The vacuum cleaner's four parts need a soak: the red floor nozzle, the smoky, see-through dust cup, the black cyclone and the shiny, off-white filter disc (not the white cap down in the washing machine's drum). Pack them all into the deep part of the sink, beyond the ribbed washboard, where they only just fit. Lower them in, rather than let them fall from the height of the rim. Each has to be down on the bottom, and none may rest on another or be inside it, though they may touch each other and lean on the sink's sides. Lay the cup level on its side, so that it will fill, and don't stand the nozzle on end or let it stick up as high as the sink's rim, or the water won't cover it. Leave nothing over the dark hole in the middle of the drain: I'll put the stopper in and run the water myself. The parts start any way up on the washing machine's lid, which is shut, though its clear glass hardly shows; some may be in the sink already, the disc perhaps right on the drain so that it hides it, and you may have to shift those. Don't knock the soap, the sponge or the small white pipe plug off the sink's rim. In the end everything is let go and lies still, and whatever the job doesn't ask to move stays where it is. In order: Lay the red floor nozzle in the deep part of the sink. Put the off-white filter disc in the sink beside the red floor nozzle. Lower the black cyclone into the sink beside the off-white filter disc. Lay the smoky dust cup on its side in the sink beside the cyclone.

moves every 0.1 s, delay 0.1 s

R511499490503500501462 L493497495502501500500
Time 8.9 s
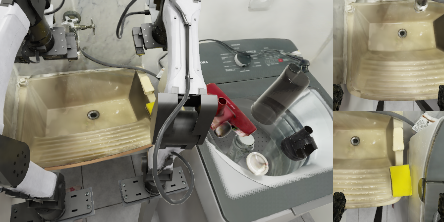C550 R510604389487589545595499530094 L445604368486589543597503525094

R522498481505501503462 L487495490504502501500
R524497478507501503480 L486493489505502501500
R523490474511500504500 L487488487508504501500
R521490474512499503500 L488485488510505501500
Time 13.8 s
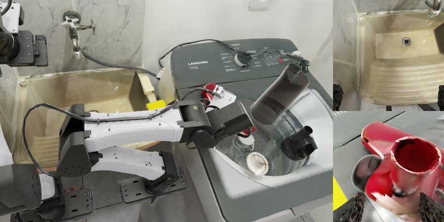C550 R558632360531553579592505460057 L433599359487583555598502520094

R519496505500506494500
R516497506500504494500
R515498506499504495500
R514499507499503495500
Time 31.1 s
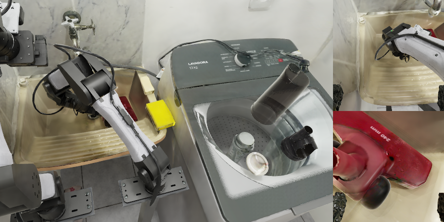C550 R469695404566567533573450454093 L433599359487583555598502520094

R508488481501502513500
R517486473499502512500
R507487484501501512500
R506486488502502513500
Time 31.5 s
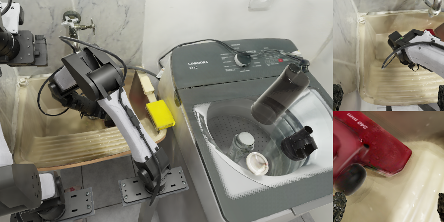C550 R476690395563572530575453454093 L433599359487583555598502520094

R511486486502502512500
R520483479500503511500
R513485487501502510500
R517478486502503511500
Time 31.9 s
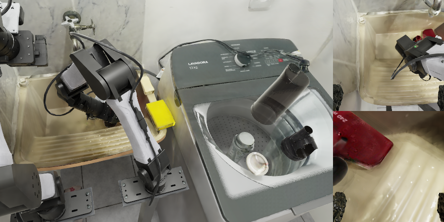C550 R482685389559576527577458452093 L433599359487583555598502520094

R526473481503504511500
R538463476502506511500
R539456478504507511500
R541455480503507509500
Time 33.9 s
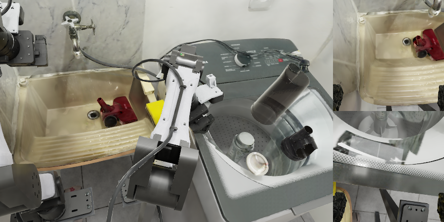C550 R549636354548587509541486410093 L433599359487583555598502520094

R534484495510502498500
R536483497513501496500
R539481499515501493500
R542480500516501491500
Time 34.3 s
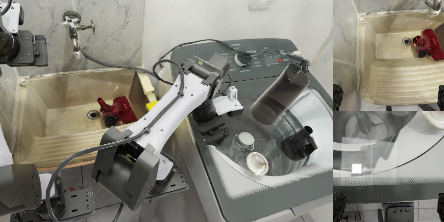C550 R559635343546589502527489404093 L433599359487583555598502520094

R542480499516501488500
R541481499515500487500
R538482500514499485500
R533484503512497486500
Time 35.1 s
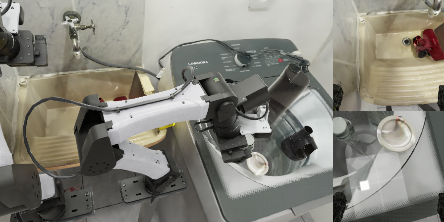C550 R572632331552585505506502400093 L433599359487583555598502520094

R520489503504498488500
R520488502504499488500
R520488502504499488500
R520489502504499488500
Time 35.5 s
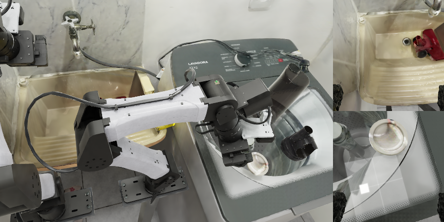C550 R573632329554584503502502400093 L433599359487583555598502520094

R519489504504498489500
R518489507503496489500
R517488509503495489500
R517488509503495489500
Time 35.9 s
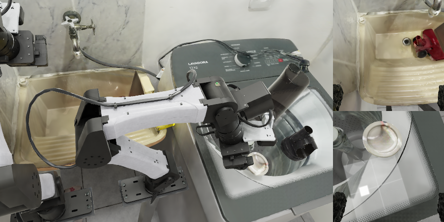C550 R574632327554584501498502400093 L433599359487583555598502520094

R517488509503495489500
R517488509503495489500
R516489509503496490500
R514490507502497492500
R512492505502498493500
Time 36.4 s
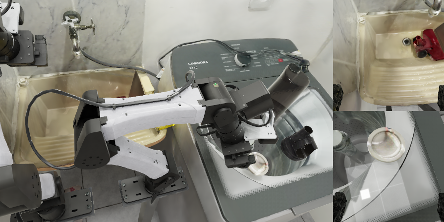C550 R576631328558581504501504400093 L433599359487583555598502520094

R508494504501499495500
R505496502501499497500
R502497501
hold
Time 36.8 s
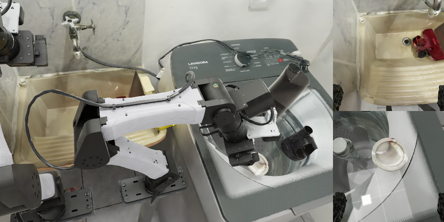C550 R578629329562578506503505400093 L433599359487583555598502520094

hold
hold
R512508501501497499500
R524516503503492497500
R526518503503492497500
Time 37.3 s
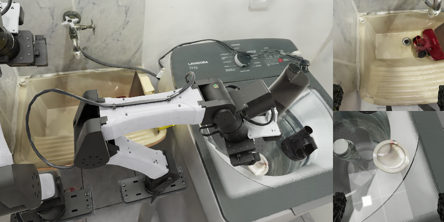C550 R579630329563577507505506400093 L433599359487583555598502520094

R529523505502493498500
R532525506501495497500
R532528503501498497500
R528527502
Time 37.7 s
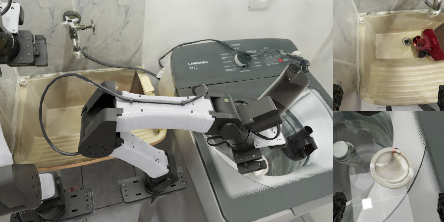C550 R587638330563577511509507401093 L433599359487583555598502520094

R524521503501499497500
R521515504501499497500
R518514503
R513511502
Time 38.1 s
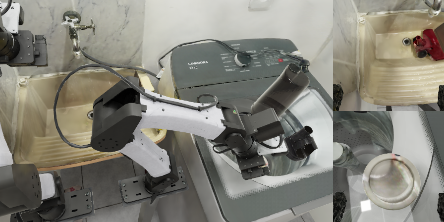C550 R593646330563577512510507401093 L433599359487583555598502520094

R509510501
R507510501
R506513501500500502500
R505515501
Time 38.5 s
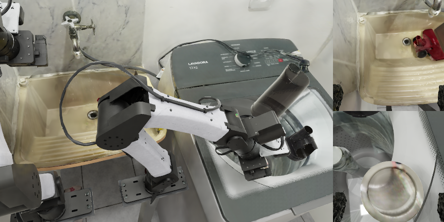C550 R595648330565575512510507401093 L433599359487583555598502520094

R505515501
R504514502
R503511501
R502508501
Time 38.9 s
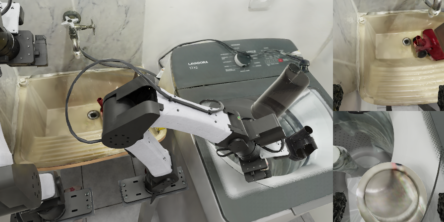C550 R597650331564576512510507401093 L433599359487583555598502520094

R501507501
R500507501
R500508501
R499508501500500503500
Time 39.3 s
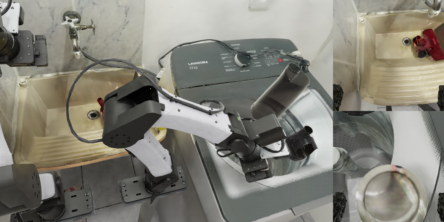C550 R597650331564575512510507401093 L433599359487583555598502520094

R499507501
R499504501
R499503500
R498503500
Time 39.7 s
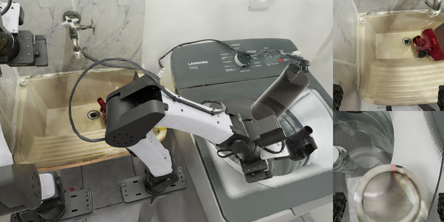C550 R598651331564576512510507401093 L433599359487583555598502520094

R498503500
R498503500
R498503500
R498503500
R498503500
R498503499
R498503499
R498502499500500502460
R498502500500500502460
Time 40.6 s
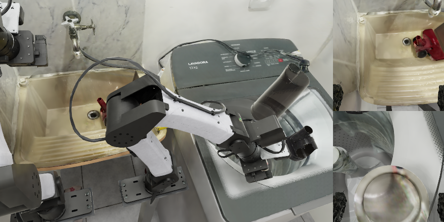C550 R598652331564576513510508401084 L433599359487583555598502520094

R497502499499500501460
R497502498499500501460
R497502497499500501460
R498502498499500501460
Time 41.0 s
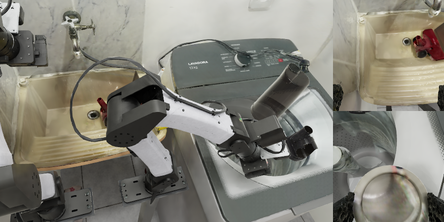C550 R598652332563576514511509401071 L433599359487583555598502520094

R497502498
R497502498
R498502498
R498501499
R498501499
R498501499
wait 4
R499487496499502501490
R498474492499503502490
R491468504499501500490
R487465519500499495490
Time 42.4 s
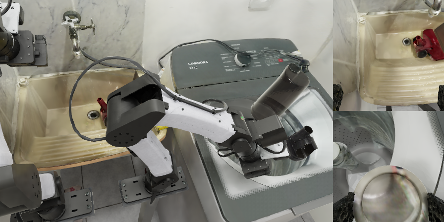C550 R596651330559580512510508401071 L433599359487583555598502520094

R491463527501497490490
R491463534504496487490
R490466533506497486490
R486467536507496486490
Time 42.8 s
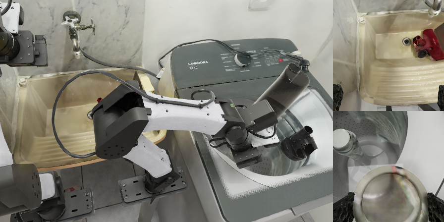C550 R588647338559580514519503402071 L433599359487583555598502520094

R493474525507499488490
R490478523507499489490
R486480525508498489490
R479477533509495487490
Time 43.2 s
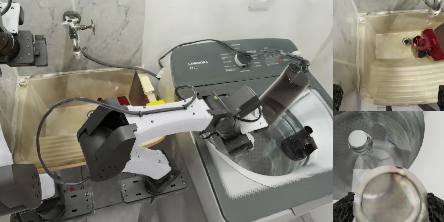C550 R581643346562576519527502404071 L433599359487583555598502520094

R477474533511494487490
R477474531512494487490
R476475529512494488490
R474475529513493489490
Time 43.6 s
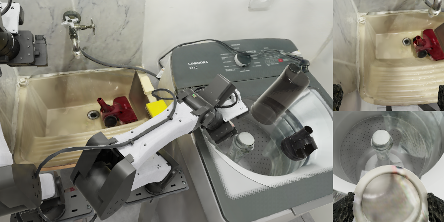C550 R570641356564570531543501410071 L433599359487583555598502520094

R473475528514493490490
R476476525515494491490
R474476524515493492490
R473476524516492493490
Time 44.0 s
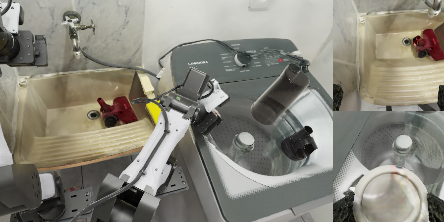C550 R558639364562564544558500419071 L433599359487583555598502520094

R475476522516493495490
R474478522516493496490
R471479522516492497490
R472481522516492498490
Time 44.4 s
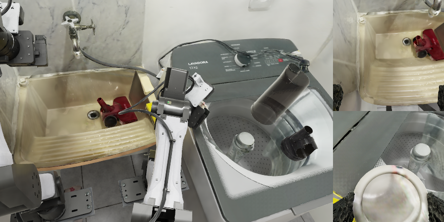C550 R548637369557558558571500430071 L433599359487583555598502520094

R470482521516492500490
R468482522517491502490
R466482523517490503490
R464484524516491504490
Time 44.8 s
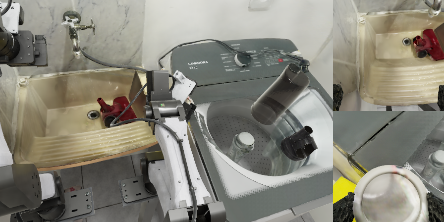C550 R536639373548556568583497444071 L433599359487583555598502520094

R461484526516491505490
R457486527516490507490
R455489526515490508490
R454489525514491509490
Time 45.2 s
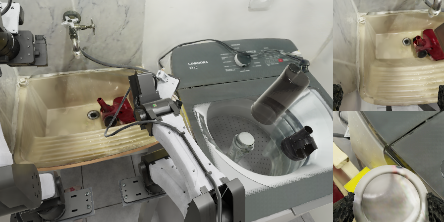C550 R525641377537555575591495459071 L433599359487583555598502520094

R452489525513491510490
R463486522513495511490
R462487522513496512490
R458489522512495512490
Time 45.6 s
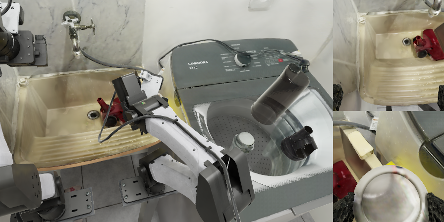C550 R513645380527556578596494472071 L433599359487583555598502520094

R450493522510492512490
R460490520510495513490
R458490520510495514490
R453493520509494515490
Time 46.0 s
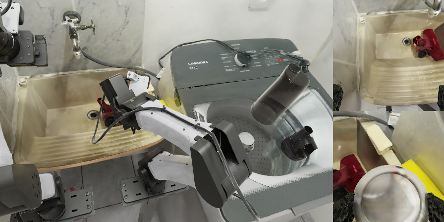C550 R504649383521557579598491480071 L433599359487583555598502520094

R444498520507492515490
R452495518507494515490
R450493518507494517490
R446491520507493519490
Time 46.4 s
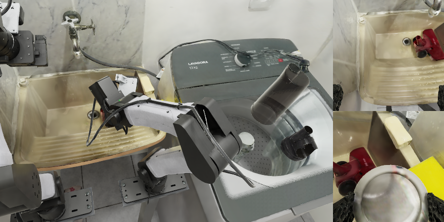C550 R496655384516560578599489489071 L433599359487583555598502520094

R438497520505491518490
R445490520506493518490
R441487521507493519490
R438488522507493519490
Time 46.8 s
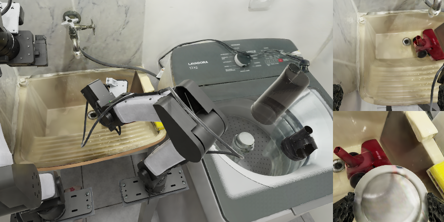C550 R487662385510565576599489497071 L433599359487583555598502520094

R432495522505491518490
R442491520505493518490
R441490520505493518490
R438491521505492518490
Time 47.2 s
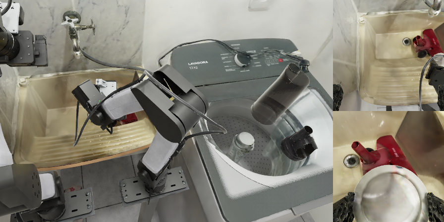C550 R478668387503568573600491504071 L433599359487583555598502520094

R431498522504490517490
R441494519504492516490
R441494521505492516490
R438496523505492516490
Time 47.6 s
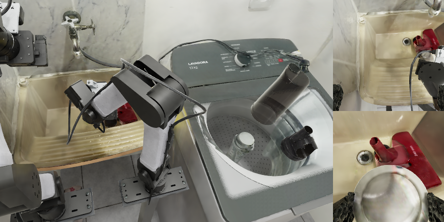C550 R469674390497571570599493511071 L433599359487583555598502520094

R433502525504491515490
R442497521504492515490
R444497523505493515490
R443500526505493514490
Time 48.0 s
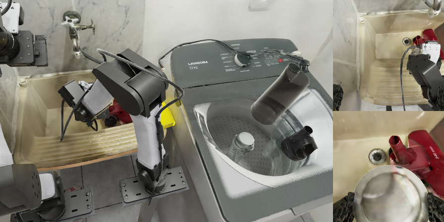C550 R460680393492574567598495517071 L433599359487583555598502520094

R440508530505493513490
R448501525505494513490
R452502527506495513490
R453505530506495513490
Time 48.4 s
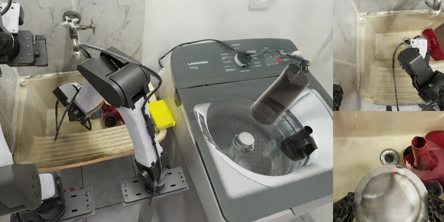C550 R452688397489575565597495522071 L433599359487583555598502520094

R451511534506495513490
R458507530505496512490
R464502530506498513490
R466498529507499513490
